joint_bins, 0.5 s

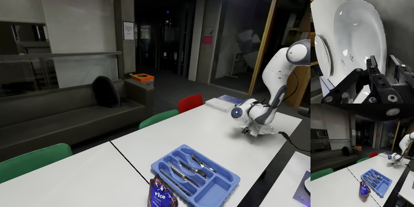R joints -20 32 1 -130 -91 129 67, 434 -306 45, -5 -80 -59, 2 59 -81, 27. Camera 83 894 654, 72 -58 -38, -62 -78 3

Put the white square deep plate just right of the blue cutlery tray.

127 132 126 130 123 130 131 77
